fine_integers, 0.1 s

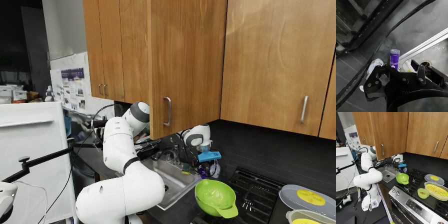R 605 305 112, 15 6 -99, -92 38 -11, 76. Camera -97 -447 722, 48 85 -20, 87 -49 0
60528,30501,11185,-16720,24698,-451,7630

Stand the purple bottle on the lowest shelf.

60382,31362,10101,-16575,24720,260,7645
